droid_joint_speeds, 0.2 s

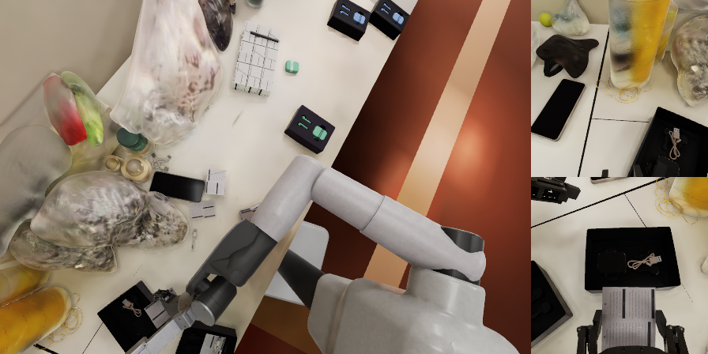R joints 61 18 -82 -90 82 45 -26, 456 137 118, 38 51 -77, 79 -61 -1, 63. L joints -9 65 22 -112 -86 39 32, 492 332 150, 70 -4 -71, -6 -100 0, 31. Camera 409 -186 782, -15 -18 -97, -93 -31 20

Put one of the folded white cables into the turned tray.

[0.07, -0.27, -0.07, 0.39, -0.12, -0.08, 0.22, 0.12, 0.20, 0.17, -0.13, -0.04, -0.06, -0.17, -0.07, 0.55]
